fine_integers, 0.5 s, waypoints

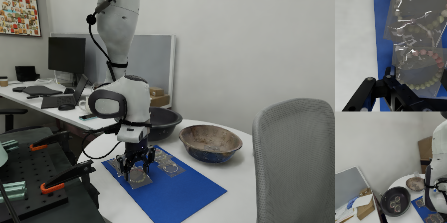R 400 -17 16, 1 -1 -100, 100 -5 1, 65. Camera 82 -538 447, 62 73 -30, 77 -63 5
40018,-1742,1631,22689,21518,64,6511

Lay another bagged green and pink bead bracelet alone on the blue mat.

47182,-9328,7597,22760,21713,33,2616
